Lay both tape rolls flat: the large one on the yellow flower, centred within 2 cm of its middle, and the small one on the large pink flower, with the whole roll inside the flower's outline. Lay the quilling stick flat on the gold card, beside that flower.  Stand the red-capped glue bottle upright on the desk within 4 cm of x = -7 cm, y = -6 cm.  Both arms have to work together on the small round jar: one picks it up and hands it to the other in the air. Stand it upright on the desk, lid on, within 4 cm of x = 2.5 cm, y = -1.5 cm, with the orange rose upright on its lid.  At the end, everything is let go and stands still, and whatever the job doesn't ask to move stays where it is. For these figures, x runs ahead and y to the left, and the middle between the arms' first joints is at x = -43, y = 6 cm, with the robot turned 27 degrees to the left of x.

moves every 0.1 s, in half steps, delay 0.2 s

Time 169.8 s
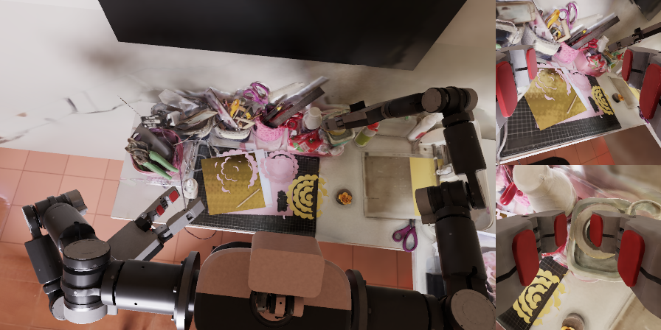C571 R580782388464589529588522541041e636704304 L463766319564524573571445456106e373735298

hold
R500498500500500500507
hold
hold
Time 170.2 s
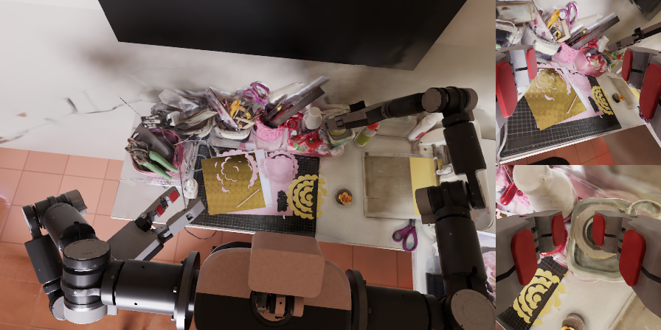C571 R580782389464589529588522541036e636704304 L463766319564524573571445456106e373735298

R500500500500500500505
hold
hold
R500500500500500500506
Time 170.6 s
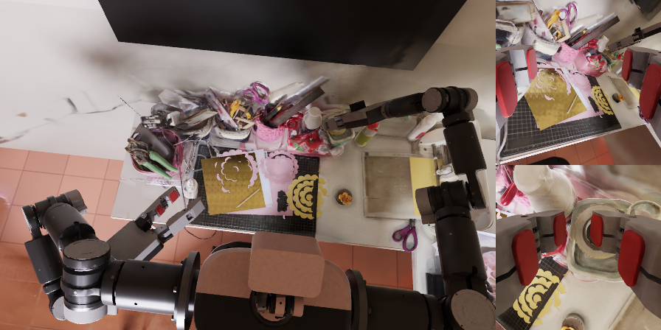C571 R580782389464589529588522541036e636704304 L463766319564524573571445456106e373735298

hold
hold
hold
hold
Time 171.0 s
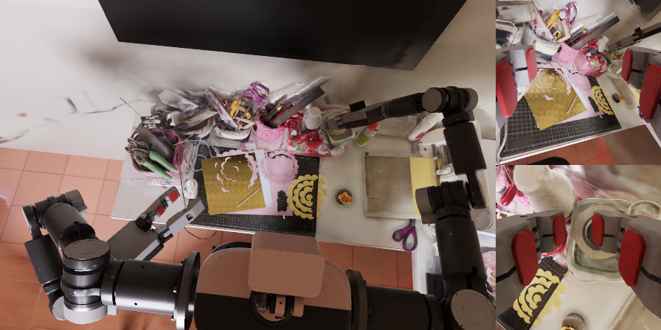C571 R580782389464589529588522541041e636704304 L463766319564524573571445456106e373735298

hold
R500500500500500500505
hold
hold
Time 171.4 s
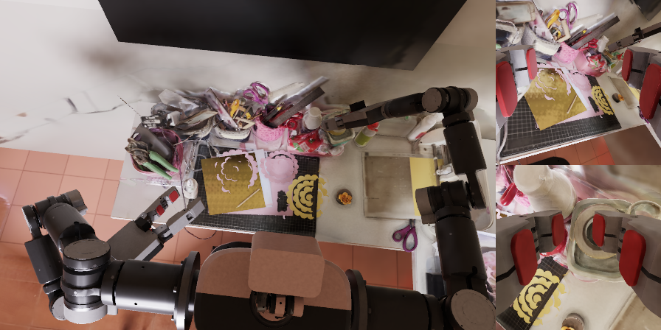C571 R580782389464589529588522541037e636704304 L463766319564524573571445456106e373735298

R498500499500500500506
hold
hold
R500500500499500502507
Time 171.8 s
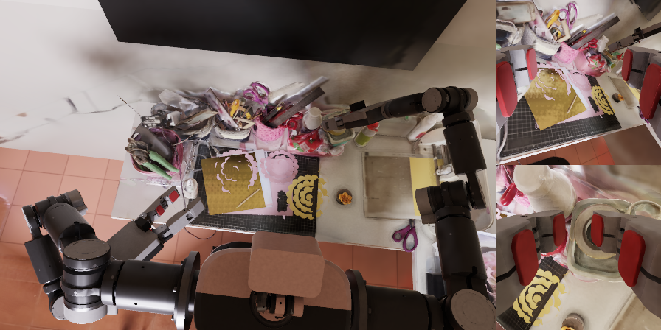C571 R580782389464589529588522541034e636704304 L463766319564524573571445456106e373735298

hold
hold
R500500500500500500507
hold
